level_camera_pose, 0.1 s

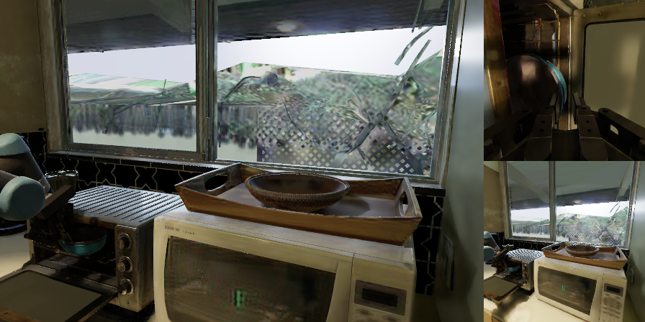R -462 343 784, 15 91 39, -35 42 -84, 18. Camera 546, 0 16 99, 100 -1 0
R384586446515591539465542416018

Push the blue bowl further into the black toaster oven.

R384582444517589542466545417018
